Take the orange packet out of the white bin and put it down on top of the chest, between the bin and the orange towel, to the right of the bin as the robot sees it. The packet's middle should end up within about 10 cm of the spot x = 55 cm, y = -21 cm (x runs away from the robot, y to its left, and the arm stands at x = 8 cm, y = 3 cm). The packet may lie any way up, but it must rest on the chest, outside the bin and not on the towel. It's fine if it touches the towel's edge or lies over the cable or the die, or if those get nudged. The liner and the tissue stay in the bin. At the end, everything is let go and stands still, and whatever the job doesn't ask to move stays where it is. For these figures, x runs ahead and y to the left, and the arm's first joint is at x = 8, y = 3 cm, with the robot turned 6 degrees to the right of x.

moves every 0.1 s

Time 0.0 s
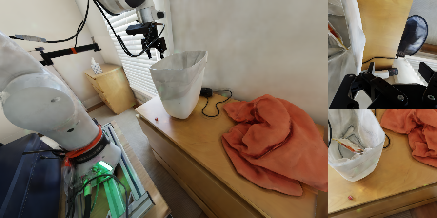C538 R481537415502599510420496560089e413439313

R500480499498495500500
R501460499496491501500
R510453489495487501500
R520453479494485501500
R523464474494487500500
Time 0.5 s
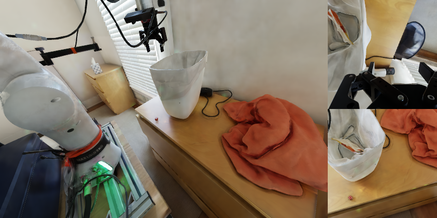C538 R482526413500600506414497550089e413439312

R528479468494488500500
R531489465494488500500
R531494465495489501500
R533495463495489501500
R534494462494489501500
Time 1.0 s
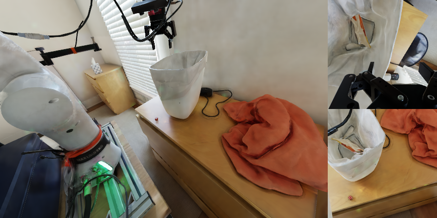C538 R493524401499600501408498539089e414439311

R532494465494489500500
R532498465494488500500
R532502467494488501500
R530505469494489501500
R523504477495492501500
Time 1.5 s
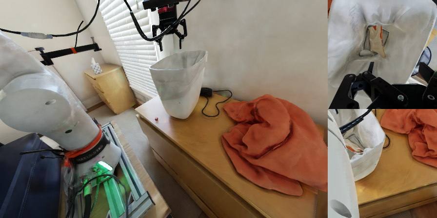C538 R503525388499600496404500527089e416439311

R519506482496493501500
R516507486496493501500
R515508487497493500500
R515508488497494500500
R514507489497495500500
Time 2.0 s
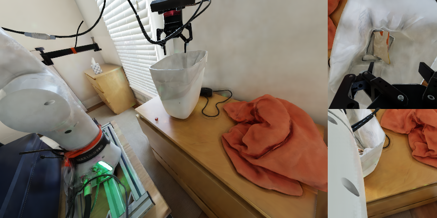C538 R506529384497600492402499520089e418439312

R513506491498496499500
R513505492498496499500
R513505492499496499500
R513505492499496499500
R512504493499497498500
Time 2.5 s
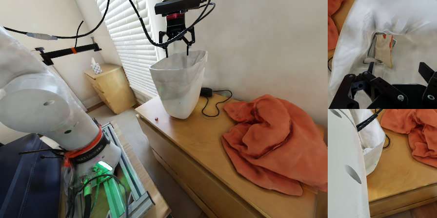C538 R508531381497599490401498517089e420439313

R510502494499498498500
R508501496
R507500496
R507500497
R507500497
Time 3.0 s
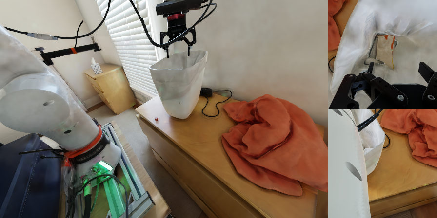C538 R510532381497599489401499516089e420439313

R506500497
R504500498
R502500499
hold
hold
hold
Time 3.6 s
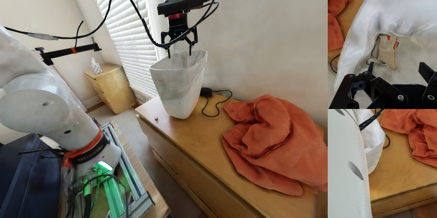C538 R511532380499599489401500515089e420439314

R499515501500500500465
R498530501500500500465
R497543501500500501467
R497536501500500501476
R497537501500500500486
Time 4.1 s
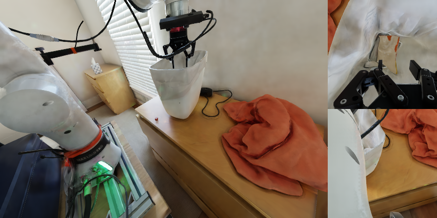C538 R511543381498599489401500514056e423440315

R498537501500501500495
R497541501
R497543500
R498540500
R499534500
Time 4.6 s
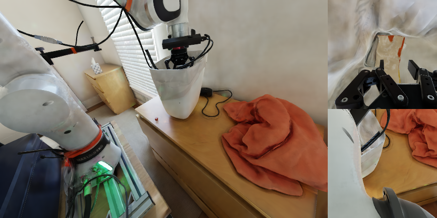C538 R510558381498599490401499513053e427441319

R500523500
R500518500
R500514500
R500513499
R500512499
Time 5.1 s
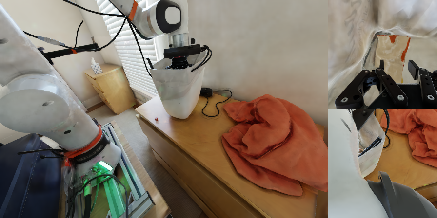C538 R510565381498599490401499513053e430442322

R500511499
R500510499
R500509500
R500509500
R500507500
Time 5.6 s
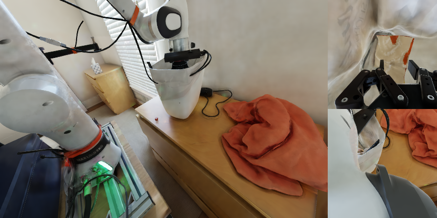C538 R510569381498599490401499513053e431442323

R500504499
R500502499
hold
hold
hold
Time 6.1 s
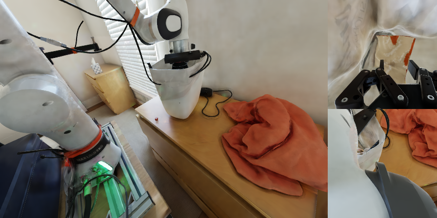C538 R510570381498599490401499514053e432442323

hold
hold
hold
hold
hold
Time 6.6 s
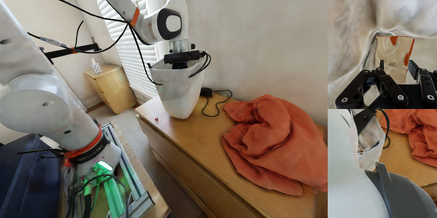C538 R510570381498599489401500515053e432442323

R500499500500499500460
R500499500500499500460
R500499500500499500460
R500499501500500500460
R500499501500500500468
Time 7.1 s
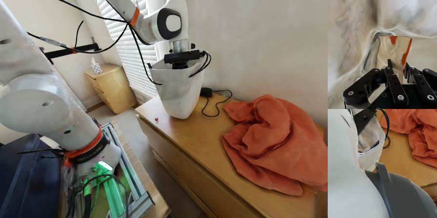C538 R510569381499599490401501515022e432442323

R499500500500500500475
R498503499500500501480
R498503500500500501481
R499502500500500501481
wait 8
R499488501
R500476501
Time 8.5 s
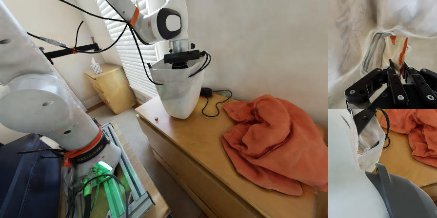C538 R510569381498599489401500515018e431442322

R500452501
R500430501
R500413501
R498430501
R497430501
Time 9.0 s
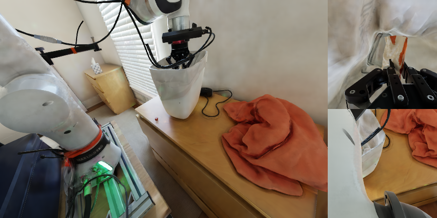C538 R511550381498599489401500516018e425440318

R496430500
R496422501
R497415502504504502490
R497411503507508505490
R502417495510513508490
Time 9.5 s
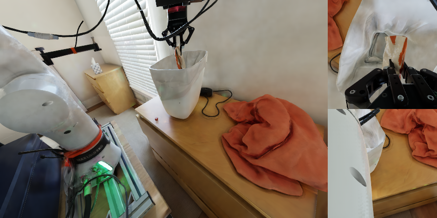C538 R510524381494600493402496520018e420439313

R509424486512516511490
R517443474511516510490
R522459467509514509490
R524471464508512508490
R517480475506508506490
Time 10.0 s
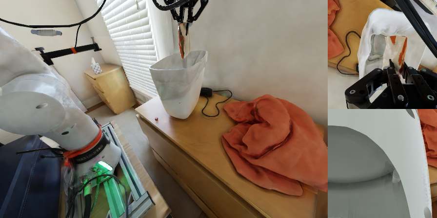C538 R516507370483598508409481536018e421439310

R518485475505506505490
R520488473504506505490
R523489467505506505490
R520490473504505504490
R521493471505506505490
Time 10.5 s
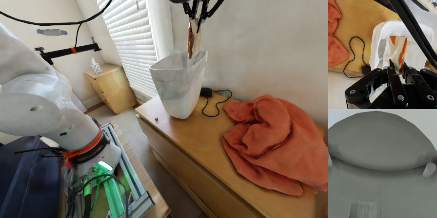C538 R523506358478596515413473542018e425440310

R521495470506507506490
R524498466507509507490
R520497473505507505490
R519504475506508506490
R518511477507509507490
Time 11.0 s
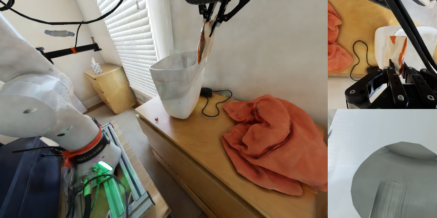C538 R530509347473593526421464549018e431441310

R519517475508510508490
R517526477508511509490
R514532482508511509490
R511536488508511508490
R506527494506508506490
